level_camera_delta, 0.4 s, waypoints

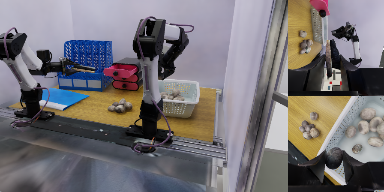R 81 307 1071, -43 74 52, 89 29 34, 37. L -371 288 1177, 95 2 30, 2 -100 2, 33. Camera 493, 0 36 93, 100 0 0

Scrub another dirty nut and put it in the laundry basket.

R631535488479535467463 L500500500500500500467
